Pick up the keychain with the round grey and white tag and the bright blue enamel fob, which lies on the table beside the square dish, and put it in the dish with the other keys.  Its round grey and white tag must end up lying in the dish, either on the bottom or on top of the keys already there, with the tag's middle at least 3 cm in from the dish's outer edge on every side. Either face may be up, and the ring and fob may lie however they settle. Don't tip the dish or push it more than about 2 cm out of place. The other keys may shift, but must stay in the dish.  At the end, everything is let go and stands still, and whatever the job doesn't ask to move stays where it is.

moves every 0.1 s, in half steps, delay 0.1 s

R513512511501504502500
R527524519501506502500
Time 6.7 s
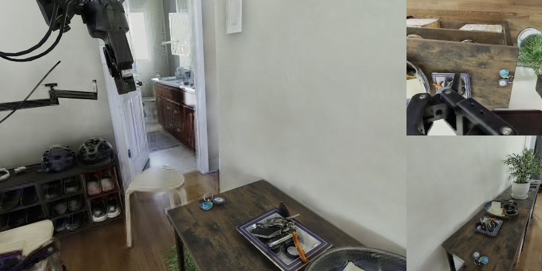C519 R462521369516598489455517588088e371431292

R553544539504512502494
R575562554505518504494
R598582570506522506492
R614596582504524507500
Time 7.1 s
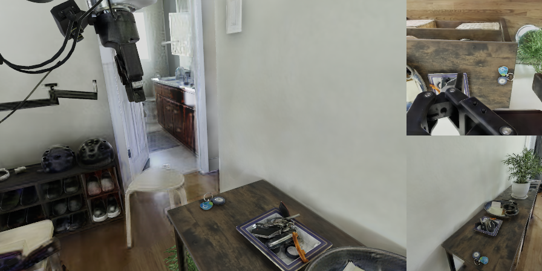C519 R469528374515599492461514591081e380429298

R621608589504524507494
R621616594505524509500
R617622594505524509494
R616626592507524508500
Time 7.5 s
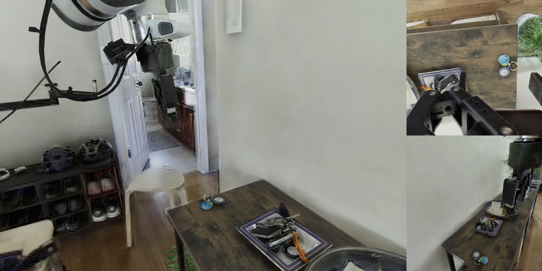C519 R482542383511599492470511595075e399428309

R610632589507524508493
R605638585507524508500
R597646575507526508493
R591652570507526508500
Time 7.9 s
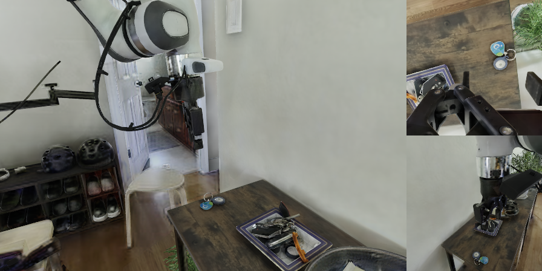C519 R496561394507600494480507598068e424435319

R574648556507524505494
R559642549506524503500
R542622536506524503494
R529604527504524502500
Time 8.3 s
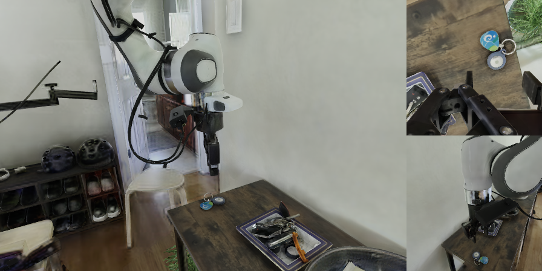C519 R504583400502600497492503600061e443448326

R523580519504520502495
R520562514503516501500
R516544512502512499500
R515532510501508497500
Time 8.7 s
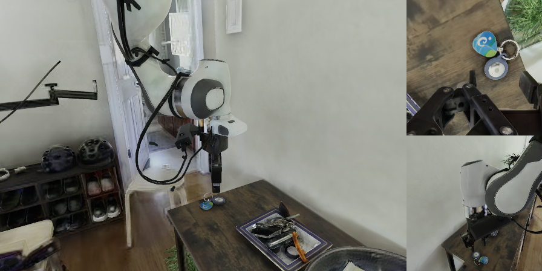C519 R506596402498600499501501600055e450456330

R512520509500504496500
R511514507
R512508505
R512504505
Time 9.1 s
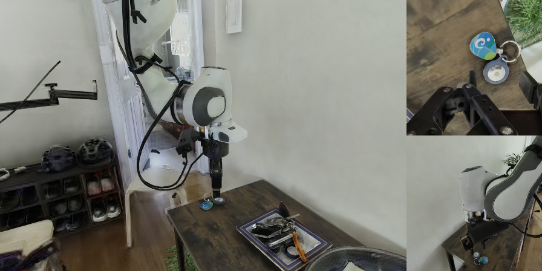C519 R506599403498600500503500600055e451458332

R513502502
R513500502
R513500502
R511500503
R508502502
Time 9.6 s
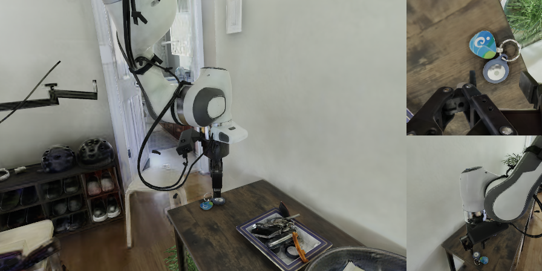C519 R507599403499600499503501600055e451459332

R505502501
hold
hold
hold
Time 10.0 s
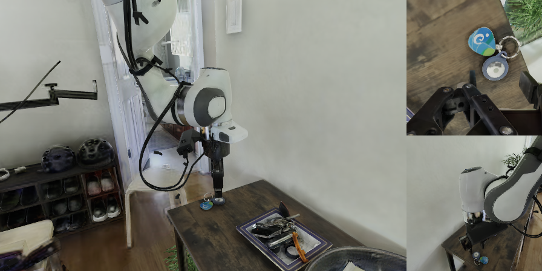C519 R508600403500600499503501600055e451459333

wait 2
R501506502
R502514503
R505526504
R505534504
R503538505
R502538503
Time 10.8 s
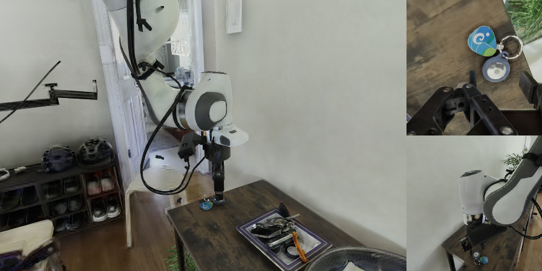C519 R508604403500600499503501600055e453461334

R502532503
R502524503
R502516503
R502510503
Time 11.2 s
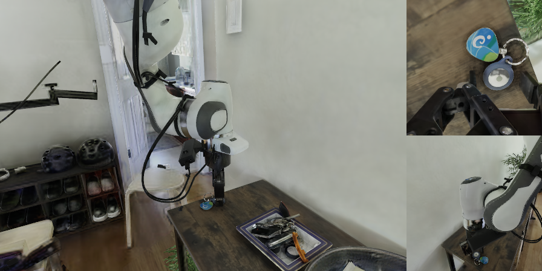C519 R508608403500600499503501600055e454464335

R501504502
R503502501
hold
hold
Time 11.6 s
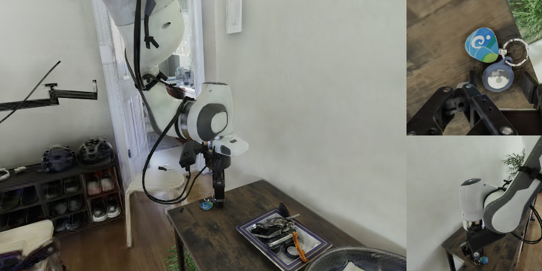C519 R508609404500600499503501600055e454465335

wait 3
R500500500503500501460
R500500500503500501460
R500500500501500502460
R499500498501500502460
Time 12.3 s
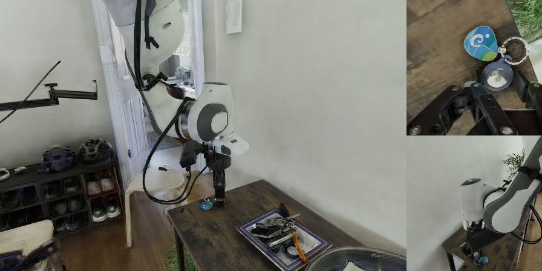C519 R509609404500600500503500600039e454465335

R499498498501500502463
R499498498501500502463
R499488498501500502463
R499476498
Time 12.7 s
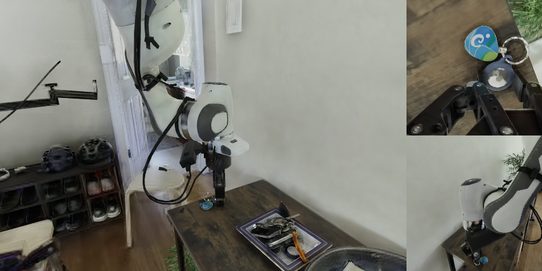C519 R509609404500600500503500600036e454465335

R498454497
R499430494
R502404480499504503490
R503386461498508504490
R511382431498512504490
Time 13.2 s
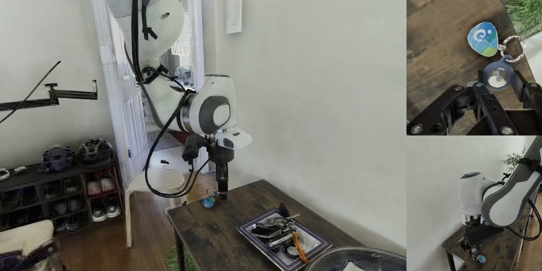C519 R512602405502600501506498600036e453462333

R514384409498516504490
R522402386497520506490
R525418377497522506490
R531440374497522506490
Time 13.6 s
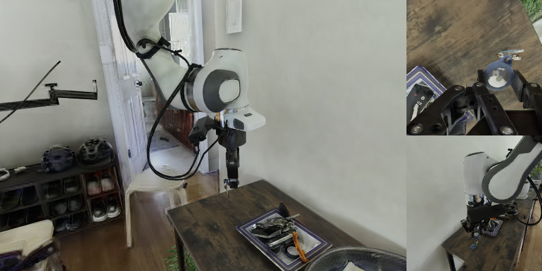C519 R520588394503600501516498599036e450454326

R535458373497522506490
R540480377499522505490
R546498383499524505490
R542514401499524505490
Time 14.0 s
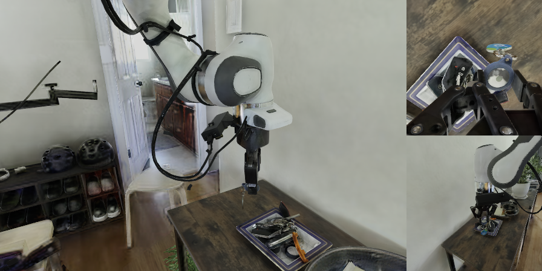C519 R530583376502600501529499596036e449450319

R542526420500522504490
R537536448501518506490
R539540468502516503490
R538540485504512502490
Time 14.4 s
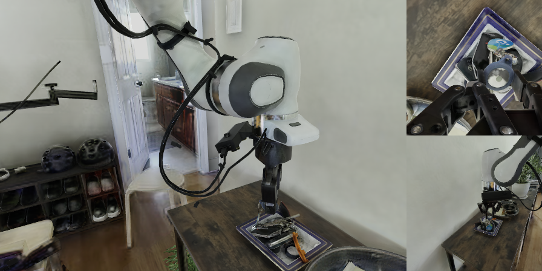C519 R536587362501600499540501592036e452452316

R535536493504508502490
R526530501
R521522504
R513516506
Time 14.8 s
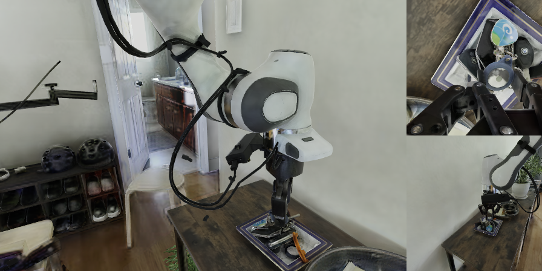C519 R541592359500600499543501590036e456456316

R508510507
R504506507
R503502505
R501500506
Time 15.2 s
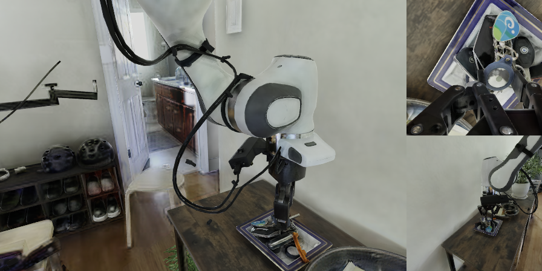C519 R542594359500600499543501590036e457458316

R501500506
R501500506
R500500504
hold
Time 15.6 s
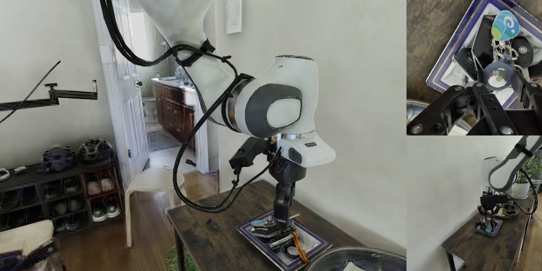C519 R542594360500600500544500590036e457458316

hold
hold
hold
hold
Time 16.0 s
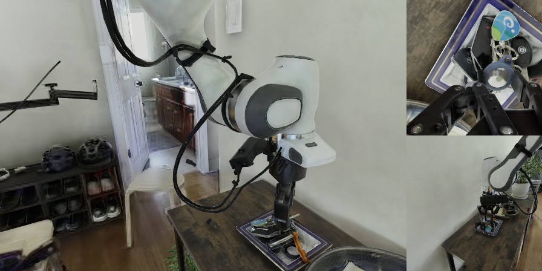C519 R542594360500600501544500590036e457458316

R500500500500498500514
R500500500500498500513
R500500500500500500513
R500498500500500500507
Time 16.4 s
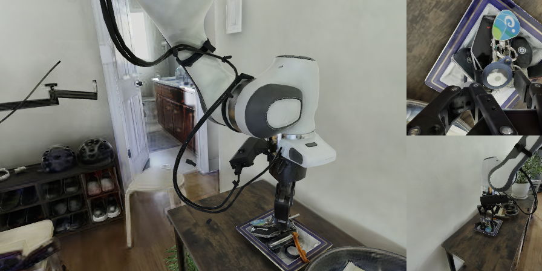C519 R542594360500600501543500590046e457458316

R500488500
R500476500
R495448499
R488422495
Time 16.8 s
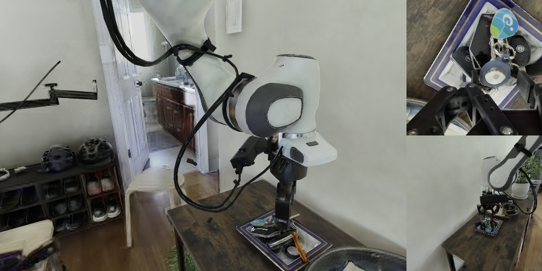C519 R543593361501600501543499590049e457457316

R479398491
R469386486
R462392483
R457406478496500505500
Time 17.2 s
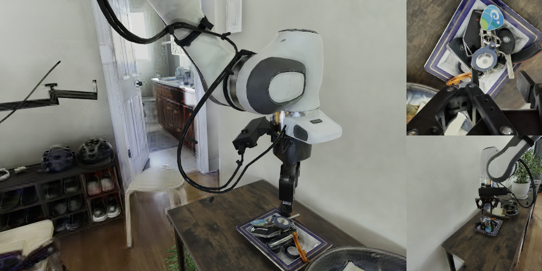C519 R545582362502600502543497590049e453453316

R456432477496500505500
R458452476496500505500
R462472478497500506500
R465484479497500506500
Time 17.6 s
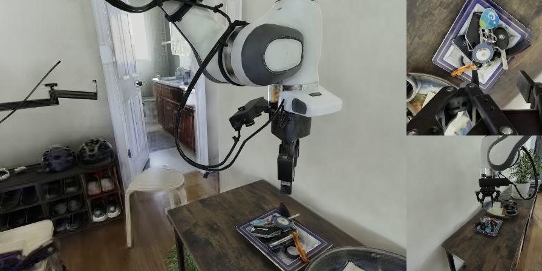C519 R543572361503600502543497590049e448448314

R468490481497500506500
R470492480497500506500
R471490482497500506500
R471490482497500506500
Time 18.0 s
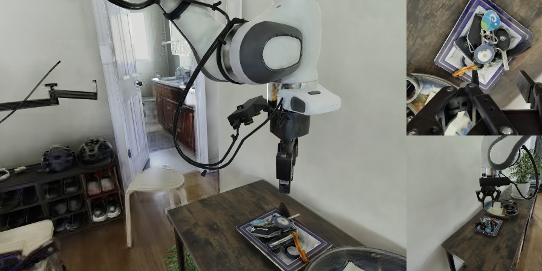C519 R542571361502600502543498590049e447447314

R477490484
R484490488
R490494494
R496498498
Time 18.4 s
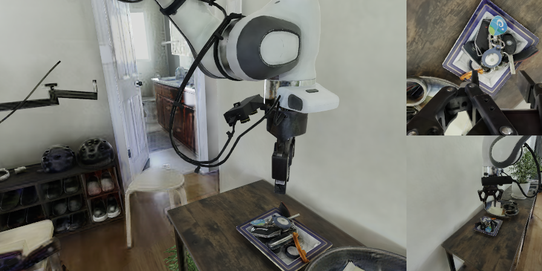C519 R539570359500600500543500590049e446446313

hold
R503504501
R504504502
R505502501
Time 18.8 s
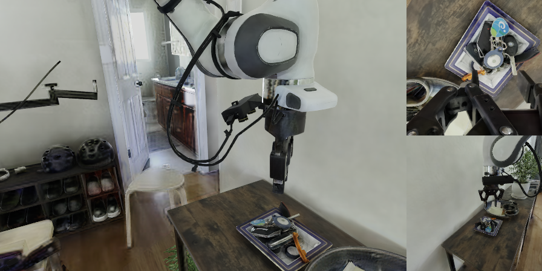C519 R539570359499600500543500590049e445445313

R505502501
R505502501
R505502501
R504502502
R504502502
R504502502
R504502502
R504502502
R504502502
R504502502
R504502502
R504502502
R505502501
R505502501
R504500502
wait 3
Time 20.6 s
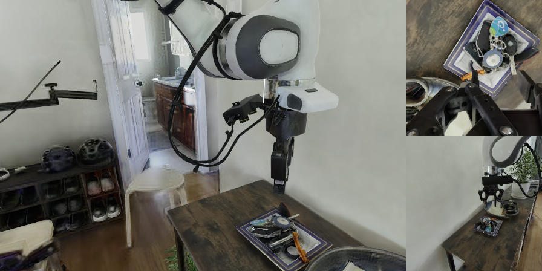C519 R539570359499600500543500590049e446446313

hold
hold
hold
hold
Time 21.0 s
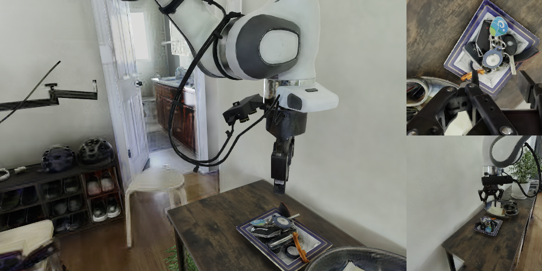C519 R539570359499600500543500590049e446446313

done
